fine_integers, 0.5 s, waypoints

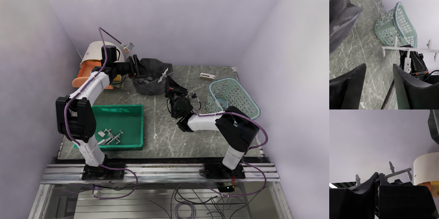R 397 -17 276, 99 0 16, 15 34 -93, 4. L 432 94 268, 36 -90 -25, -46 -41 79, 48. Camera -125 37 852, 51 -4 -86, -1 -100 4
39677,-1691,27603,-8589,12162,-10080,443,43199,9381,26814,18727,-2195,6949,4764

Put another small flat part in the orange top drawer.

39680,-1688,27589,-8607,12167,-10086,54,37970,5519,28901,16082,-781,5028,4790
